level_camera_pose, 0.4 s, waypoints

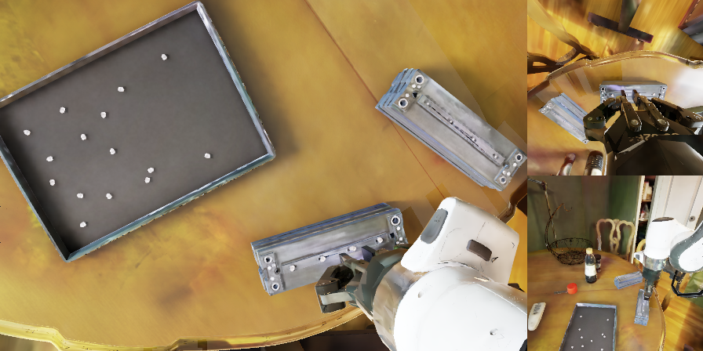R 193 605 -151, 0 100 -3, -96 -1 -26, 22. Camera 681, 15 98 -9, 99 -15 0
R548651212500600497404499474022

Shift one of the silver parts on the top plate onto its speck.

R549654215501600500404500473022
